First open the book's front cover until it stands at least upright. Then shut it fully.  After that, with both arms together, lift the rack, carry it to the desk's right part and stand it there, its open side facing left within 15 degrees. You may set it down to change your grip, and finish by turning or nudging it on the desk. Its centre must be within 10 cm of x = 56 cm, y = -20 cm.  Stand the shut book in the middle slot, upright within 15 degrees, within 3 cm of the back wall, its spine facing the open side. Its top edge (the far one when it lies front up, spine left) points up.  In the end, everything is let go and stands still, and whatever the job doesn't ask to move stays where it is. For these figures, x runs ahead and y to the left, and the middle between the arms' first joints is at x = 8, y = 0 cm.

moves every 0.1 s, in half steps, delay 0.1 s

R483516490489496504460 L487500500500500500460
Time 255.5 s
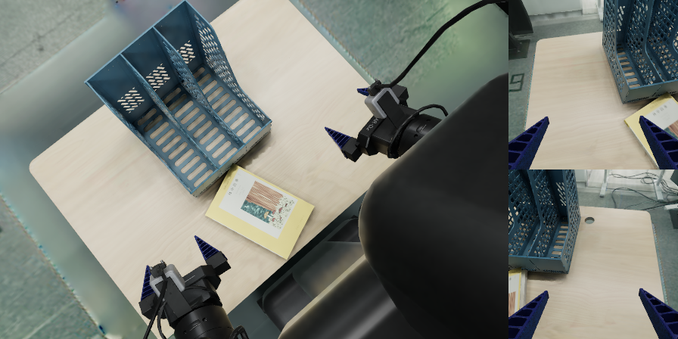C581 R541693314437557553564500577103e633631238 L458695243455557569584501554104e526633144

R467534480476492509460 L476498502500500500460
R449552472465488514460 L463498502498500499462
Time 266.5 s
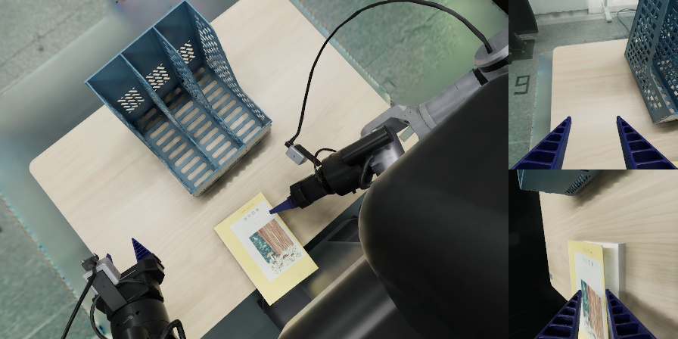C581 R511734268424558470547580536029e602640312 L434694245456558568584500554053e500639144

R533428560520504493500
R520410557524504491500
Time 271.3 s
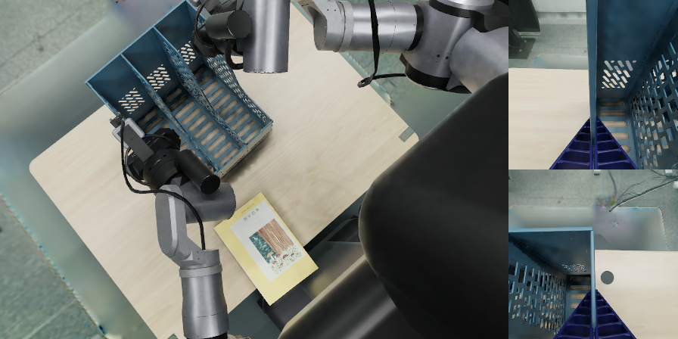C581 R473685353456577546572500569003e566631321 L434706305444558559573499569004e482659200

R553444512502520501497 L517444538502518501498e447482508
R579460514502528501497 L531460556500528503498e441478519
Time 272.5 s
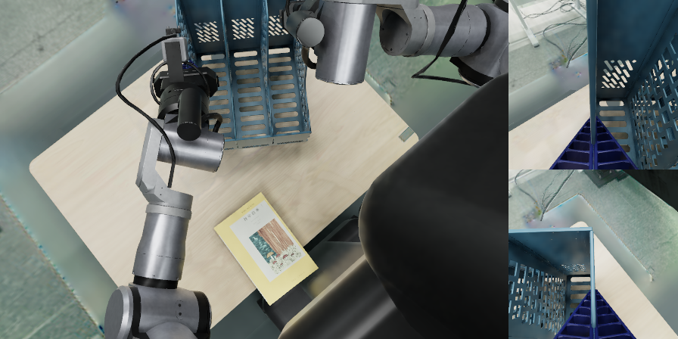C581 R527679358496577564600500506003e591634321 L466700345496558582600500506004e465644225

R542542497501516498497 L532542537500516500498
R525540496500510500497 L518538523499510502498
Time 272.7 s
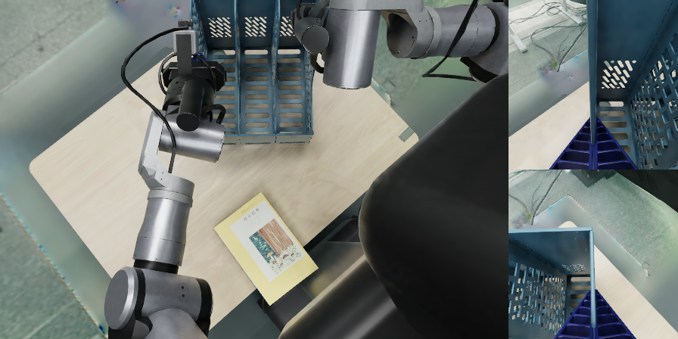C581 R531683358500577564600500499003e593634320 L469704349501557582600499499004e467642230

R517530498500506500497 L509528514499506502498
R508522499 L502520507
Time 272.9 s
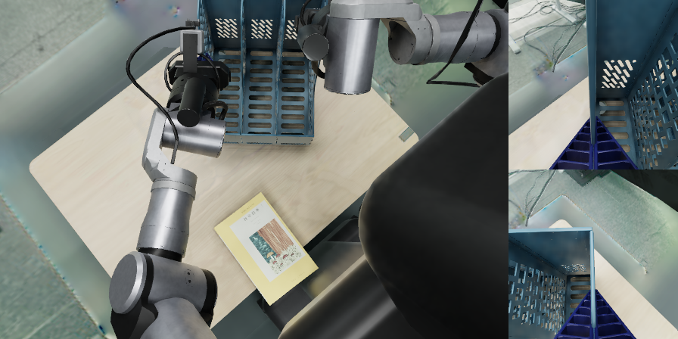C581 R533686358502577564600500497003e594635319 L471707351503558582600500497003e468640233

R502520497e501490508 L498518503
R501510498e500488510 L496510502
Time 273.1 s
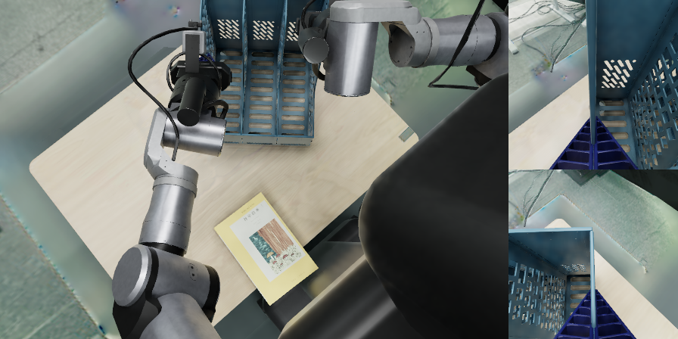C581 R533688357502577564600500496003e595635320 L471709351503558581600500496004e469640234

hold
hold
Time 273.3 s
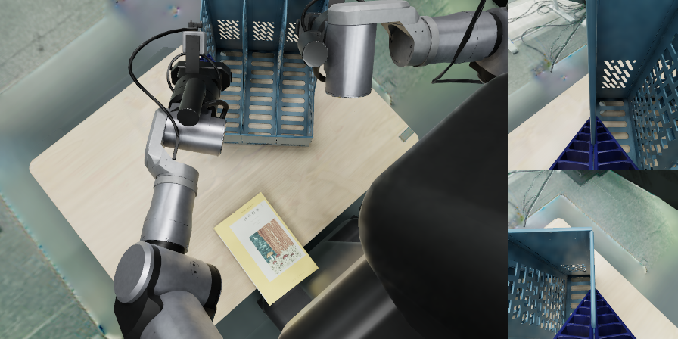C581 R533688358502576564600500497003e595634320 L471709351503558582600500496004e469640235

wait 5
L495484476500500500540
L495468454500500500540
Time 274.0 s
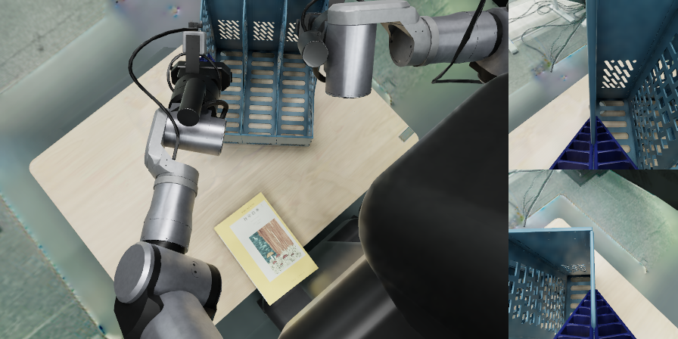C581 R533688358502576564600500497003e595634320 L470708350502558581600500497013e467641231

L504458431501498496540
L516454422503498492534
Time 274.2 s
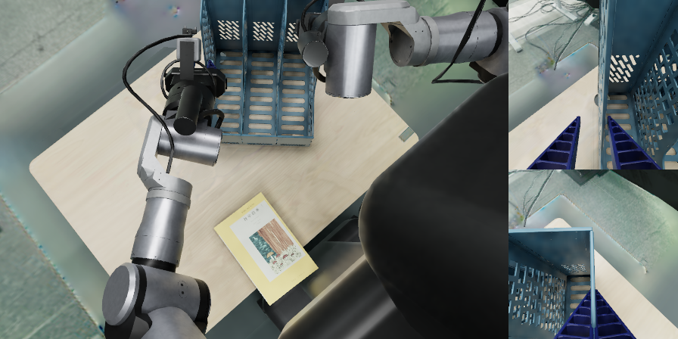C581 R533688358502576564600500497003e595634320 L469704343502558581600500498046e464643223

Re498484513 L516462405502494487521
Re498480516 L519466397502490484509
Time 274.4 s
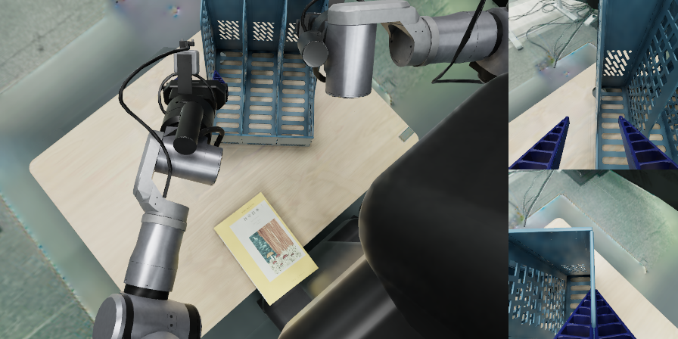C581 R533688358502576564600500496003e595633321 L470700333502558582600496501065e461646213

L521474391503488480500
L523476390502488477500
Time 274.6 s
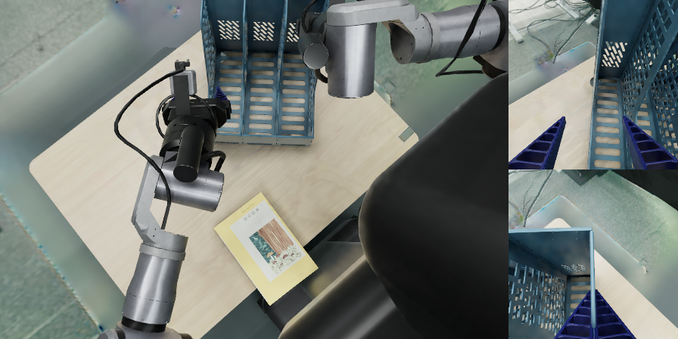C581 R533688358502576564600500497003e595632322 L471697322502557582599489505066e460648201

R505502494500510500497 L519482387500486477500
R511502488500518500497e481494508 L521478388501484478500
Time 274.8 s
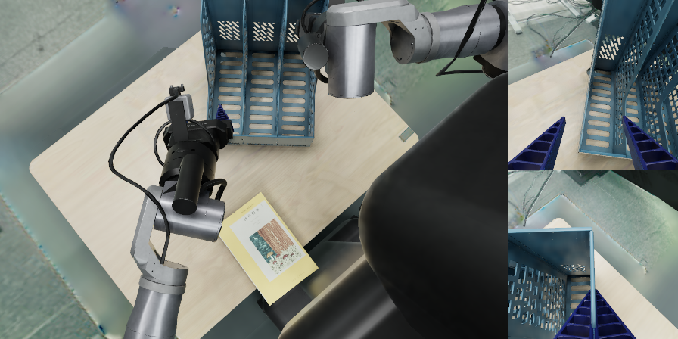C581 R534688357504576565600500494003e594632322 L472696310502557582598481511066e461649189

R512500487500522500497e477490510 L519480387501484478500
R514500488500520497497 L519480387501486476500
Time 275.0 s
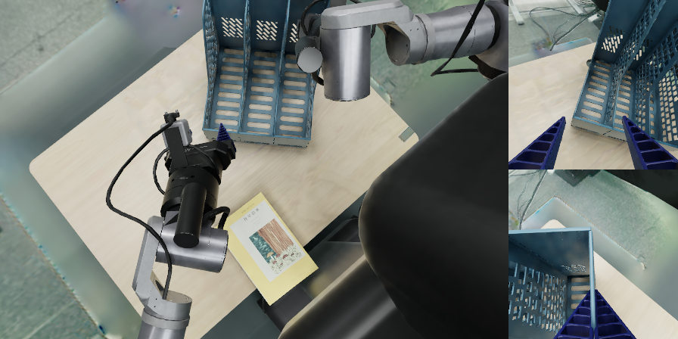C581 R535688356509576564599501486003e592631323 L474694299501557582595474517066e464648177

R514500488498520499497 L519482387501486476500
R513500490501520498497 L521486388502484477500e551462381
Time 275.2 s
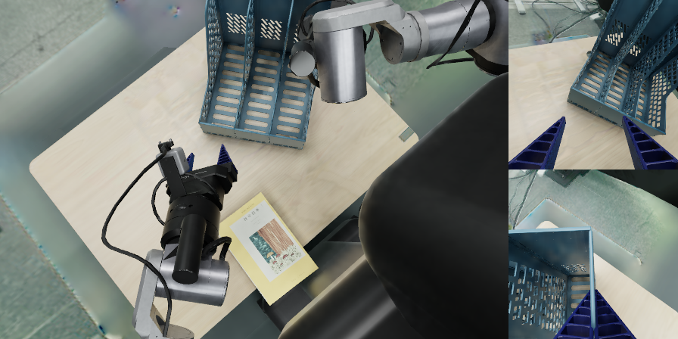C581 R536688354513577562598501478003e589627326 L475692287502556583591465522066e467645165

R512500491501520498497e463444532 L524500388503482472500e563454385
R512500491501520498497 L526510388504480468500
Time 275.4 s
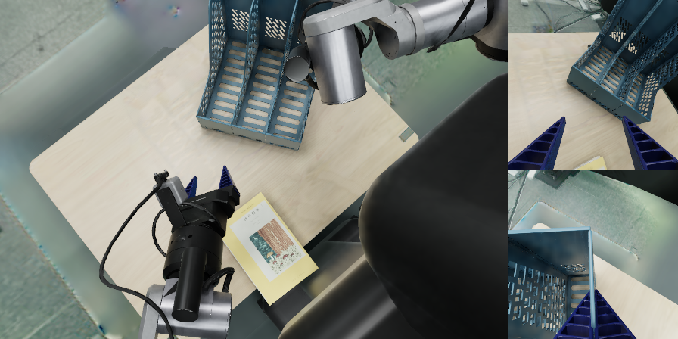C581 R537688353518577561596501471003e586622329 L477692276502555584586457527066e472640154

R513500490501520498497 L526526388504480468500
R510500487501522498497e464462515 L529534392505480466500
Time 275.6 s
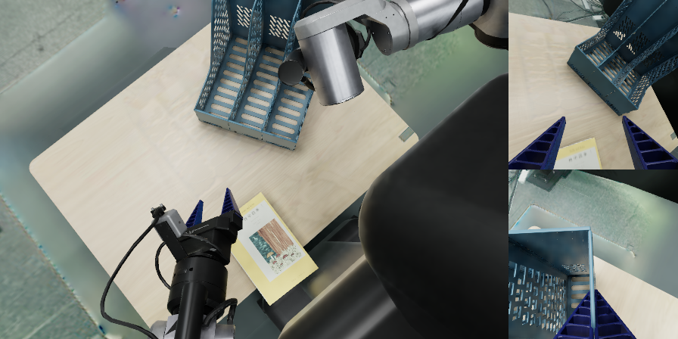C581 R538688351523577560593501464003e582618331 L480693265502552585578446531066e477633144

R507500488500522497497e460464513 L527544390505478464500
R506498489500520497497 L530544390505478464500
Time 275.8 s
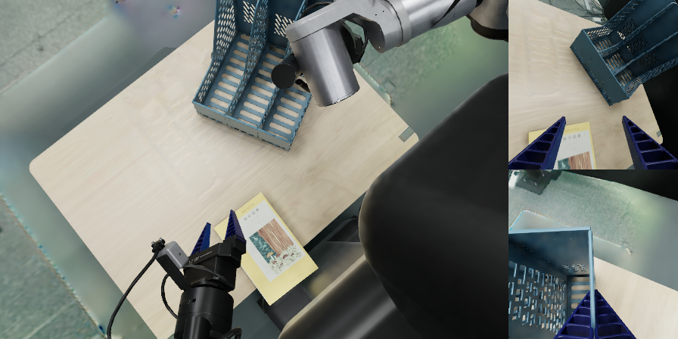C581 R539688350528577558590500456003e579616332 L482697255502550587568436535066e480626138

R506498489501520498497 L531546388504480465500
R506500489500522500497 L531546388504480465500
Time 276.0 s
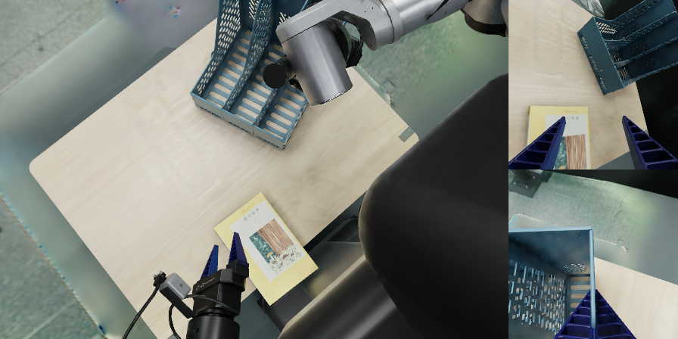C581 R539688348532577555586500450003e576614332 L485701244502547588557427538066e479620135

R503500490500522500497 L531544388504480465500
R504498488501522498497e469478502 L533544390504480465500
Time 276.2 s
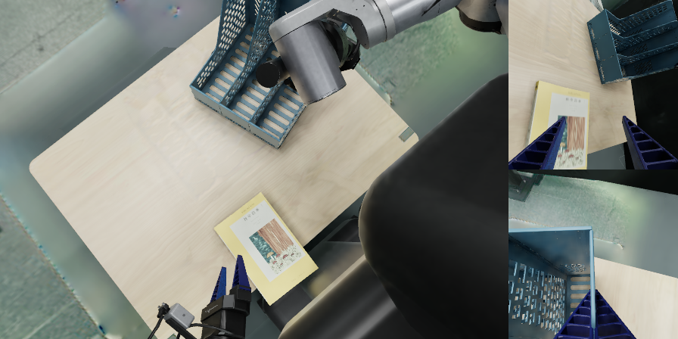C581 R540688347537577552582500443003e573612332 L488704233501545589544419540066e478617134

R501498488501522498497e469478502 L536550395504480465500
R500498490501522498497 L541554401504482465500
